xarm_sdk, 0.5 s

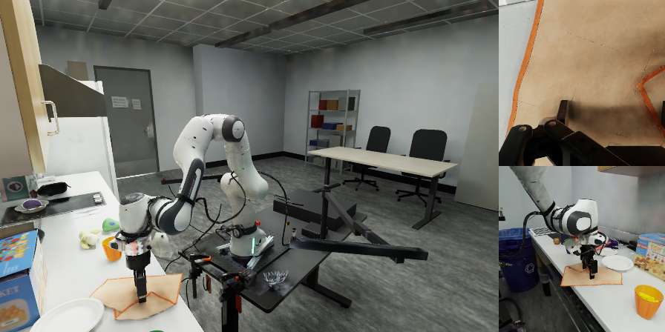R 542 23 2, 2 0 -100, 37 93 0, 88. Camera 856 776 622, -74 -64 -23, -65 76 0
arm.set_servo_cartesian([542.1, 23.0, 2.4, 179.8, 1.2, 158.0])
arm.set_gripper_position(848)

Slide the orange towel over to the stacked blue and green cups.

arm.set_servo_cartesian([545.4, 104.5, -6.3, 179.9, 0.2, 145.6])
arm.set_gripper_position(844)
